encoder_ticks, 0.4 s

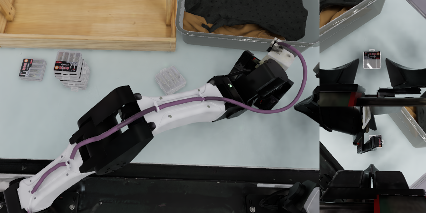R joints -33 73 44 -51 -49 -75, 237 -333 109, 51 57 -64, 73 -68 -2, 0. L joints -64 145 116 -8 -18 -14, 323 -257 47, 61 -55 -57, -67 -75 1, 87. Camera 0 -1 708, 36 1 -93, 1 -100 -1
1667,2873,2544,1472,1487,1200,0,1316,3698,3365,1954,1848,1892,87

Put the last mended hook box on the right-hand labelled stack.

1659,2876,2542,1496,1498,1210,0,1319,3728,3357,1986,1845,1901,88
